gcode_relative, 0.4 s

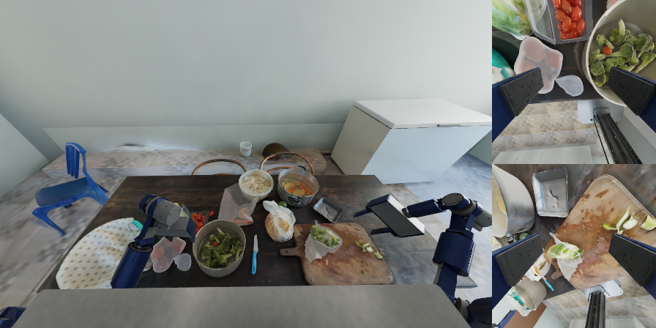R 485 -548 186, 29 27 -92, -67 -63 -39, 86. L 426 259 185, 14 -1 -99, -7 -100 0, 86. Base. Camera 115 -2 858, 76 -1 -65, -1 -100 0

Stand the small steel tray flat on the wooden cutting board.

M100 (base) 19.8 2.1 0.1
